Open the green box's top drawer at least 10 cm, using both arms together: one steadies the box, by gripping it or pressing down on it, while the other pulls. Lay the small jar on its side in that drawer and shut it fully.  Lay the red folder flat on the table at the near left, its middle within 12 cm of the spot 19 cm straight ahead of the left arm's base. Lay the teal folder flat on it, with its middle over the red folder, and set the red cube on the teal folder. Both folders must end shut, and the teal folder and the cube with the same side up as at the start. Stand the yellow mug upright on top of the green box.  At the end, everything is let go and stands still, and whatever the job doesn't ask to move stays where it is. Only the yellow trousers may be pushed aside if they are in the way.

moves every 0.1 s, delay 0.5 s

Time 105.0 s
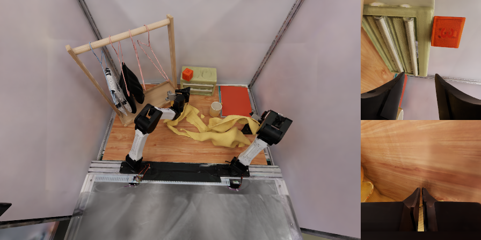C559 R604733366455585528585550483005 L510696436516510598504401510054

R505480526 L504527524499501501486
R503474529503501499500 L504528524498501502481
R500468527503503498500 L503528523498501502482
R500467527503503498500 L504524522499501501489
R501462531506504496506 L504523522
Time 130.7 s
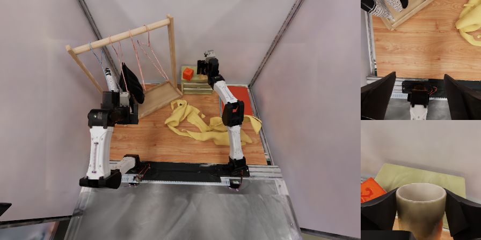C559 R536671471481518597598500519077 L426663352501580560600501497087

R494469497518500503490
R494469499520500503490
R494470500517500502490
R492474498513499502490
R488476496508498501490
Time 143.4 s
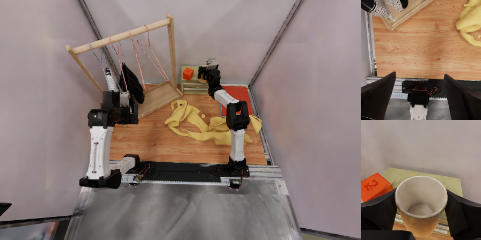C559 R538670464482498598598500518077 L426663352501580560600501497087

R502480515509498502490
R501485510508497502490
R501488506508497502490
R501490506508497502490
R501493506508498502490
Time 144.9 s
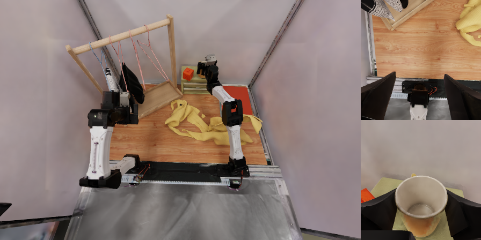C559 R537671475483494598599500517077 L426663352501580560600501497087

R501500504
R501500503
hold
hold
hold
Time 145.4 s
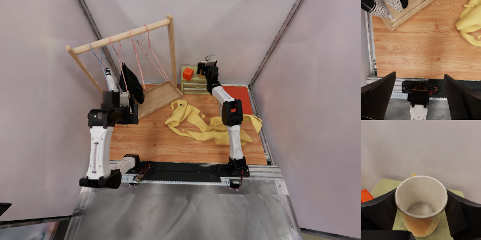C559 R537671476482491598598500518077 L426663352501580560600501497087

hold
hold
hold
R500500499500500500514
R500501499500500500511
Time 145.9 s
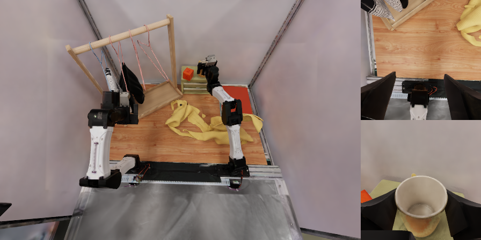C559 R537671477481489598598500519077 L426663352501580560600501497087

R500500499500500500509
R500492499
R500483498505500501500
R499480498506500501500
R499480498506500501500
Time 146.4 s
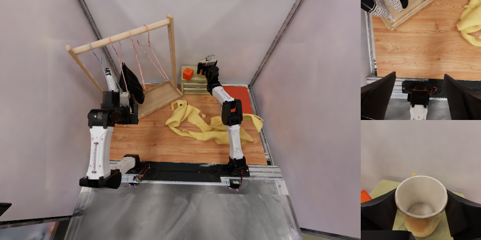C559 R537672477481491598598500519082 L426663352501580560600501497087

R499481498506500501500
R499482498505500501500
R500485498504500501500
R500488498
R500490498
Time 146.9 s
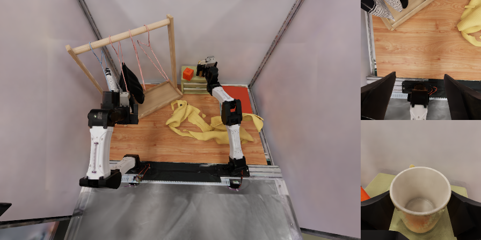C559 R538676477481495598598500519087 L426663352501580560600501497087

R500492498
R500492498
R500492498
R500492498
R500493498
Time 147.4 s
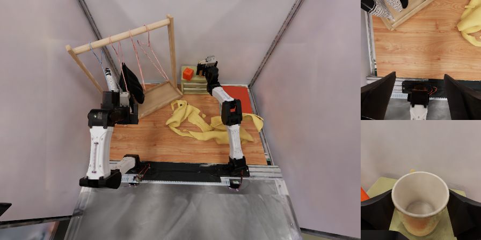C559 R537673477481491598598500519087 L426663352501580560600501497087

R500494498
R499497499
hold
R499502500
R499503500
R499503500
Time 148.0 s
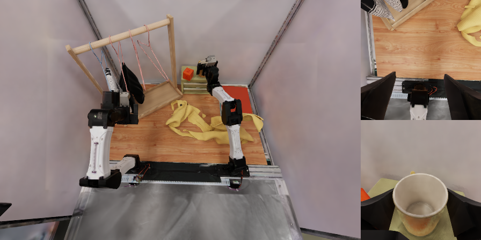C559 R538672477481490598598500519087 L426663352501580560600501497087

R499503500
R499503500
R499502500
R499502500
R500502501
R501502493
R503503486
R504502479
R505490476
R507478469503501501500
R508472462501502501500
R506474469
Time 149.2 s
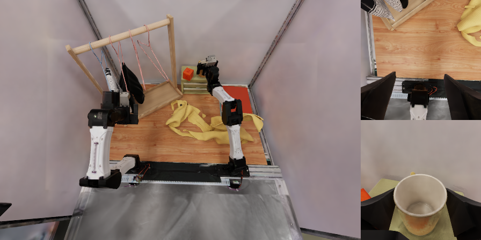C559 R538673476481491598598500519087 L426663352501580560600501497087

R507478469499503500500
R507490467494504500500
R512513465486508499487
R516524466481510499487
R520531469478513500479
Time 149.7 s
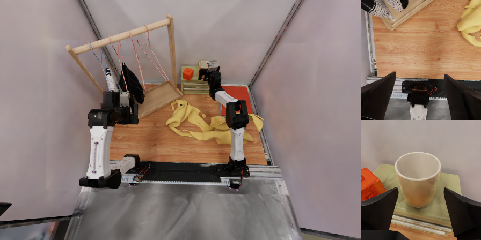C559 R541675464483497598599499517087 L426663352501580560600501497087

R523541470475514500488
R525549471473516500480
R526553471472516500488
R525557473472516501480
R524559475472516502487
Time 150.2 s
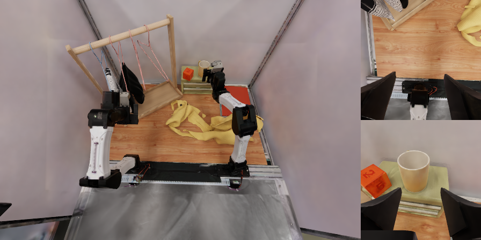C559 R546669451490504599600500510073 L426663352501580560600501497087

R518547481478513501491
R518548485480513502486
R517549489481513503487
R515544494484512503491
R517552497482514503487
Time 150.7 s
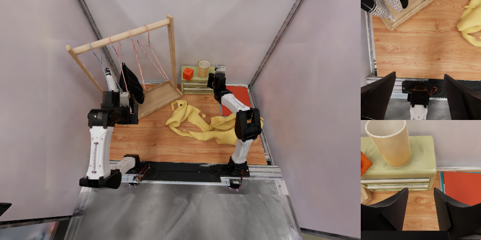C559 R554680442507530595600501492045 L426663352501580560600501497087

R519558498481515504488
R519555498482514503491
R520558496482514503490
R520559494482515503491
R517551496484513503494
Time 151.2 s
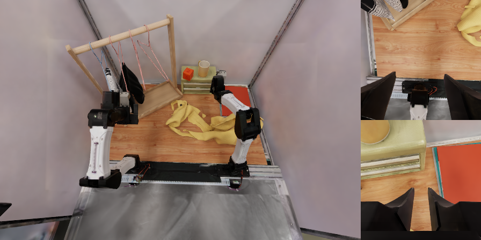C559 R559692435517548586598501480026 L426663352501580560600501497087

R517553497485512503500
R517553496487511502500
R514544498490509501500
R513543498491508501500
R511539499492507501500
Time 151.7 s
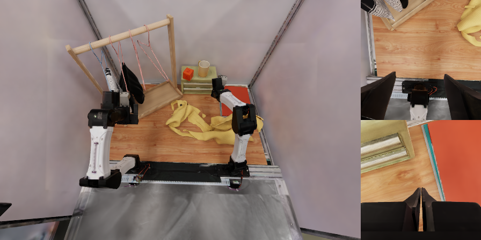C559 R564707435525562574594501466003 L426663352501580560600501497087

R511537501493506501500
R510534501494505500500
R508531501495504500500
R506528502496503500500
R506526502497503500500
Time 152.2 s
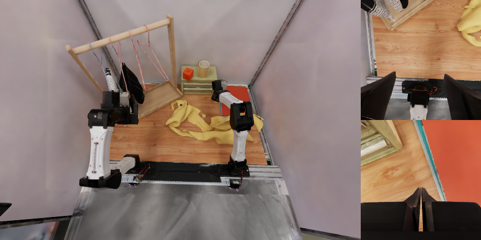C559 R567720433529570565591501458003 L426663352501580560600501497087

R505525502497503500500
R506527501497503500500
R506529500496503499500
R506531499496503499500
R506531498495502499500
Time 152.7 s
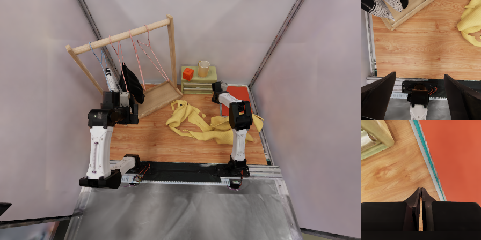C559 R569725433530573562590500456003 L426663352501580560600501497087

R506528497496502499500
R506526497496502499500
R506525496495502499500
R506524496495502499500
R506524496495502499500
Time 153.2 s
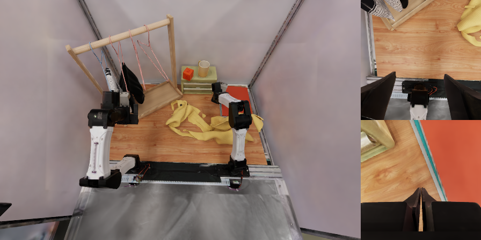C559 R569727434530572562589501455003 L426663352501580560600501497087

R506522496495502499500
R505514498497502499500
R503504500
R502502500
R502502500
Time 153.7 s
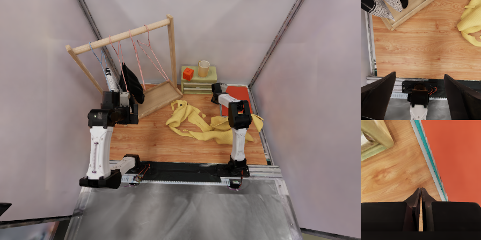C559 R569729434530572562589501455003 L426663352501580560600501497087

R502501500
hold
hold
R500502499
R500502498
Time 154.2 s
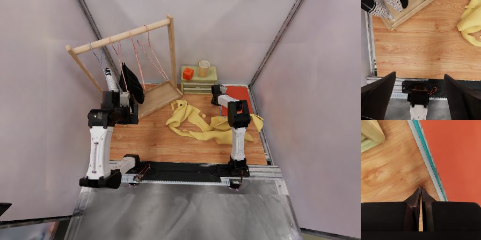C559 R570734434532574559589499454003 L426663352501580560600501497087

R500501498
R500501498
R500501498
R503503498
R506505498
R510506498
R514506497
R516506496
R516506494
R515507493498497500500
R515507491497497501500
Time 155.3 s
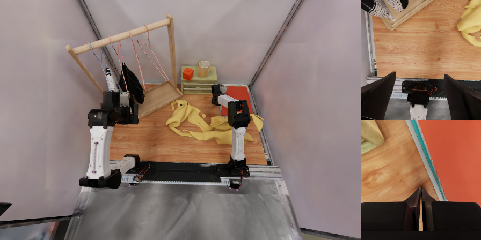C559 R571733434533573559588499453002 L426663352501580560600501497087

R518507489497497500500
R522507488496498500500
R500500500500500500500
R500500500
hold
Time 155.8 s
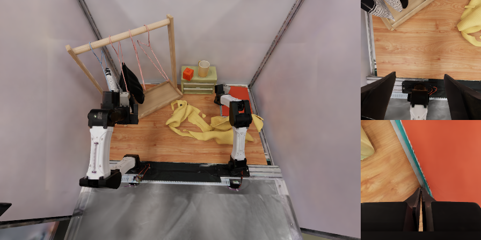C559 R576733435534572560587500451002 L426663352501580560600501497087

hold
hold
R501499499
R503499499500501499500
R506499499
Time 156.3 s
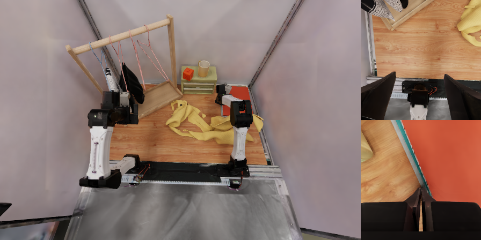C559 R578733436532572561588502452002 L426663352501580560600501497087

R509499499500502499500
R511499499
R514499499500503499500
R516499499500504499500
R519499499500504499500
R520499498500504499500
R520499498500504499500
R518499498500504499500
R517499498500503499500
R517499497499503499500
R517499497499503499500
R518499497499503499500
R518499497499503499500
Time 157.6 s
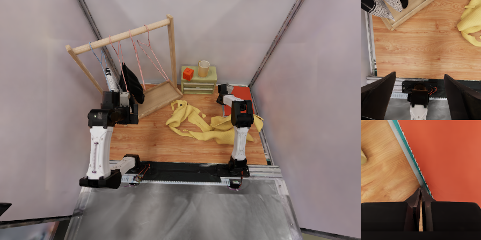C559 R581733436534572561586503449002 L426663352501580560600501497087

R518499497499503499500
R517499497499503499500
R517499497499503499500
R517499497499503499500
R518499497499503499500
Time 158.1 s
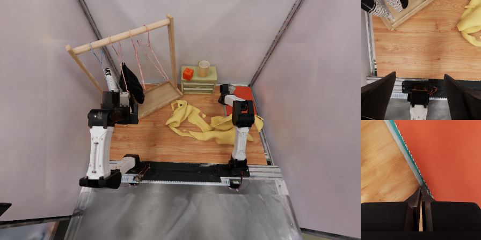C559 R585733436535572560585503447002 L426663352501580560600501497087

R518499496499503498500
R516499497499503498500
R513499497
R511499497
R510499497
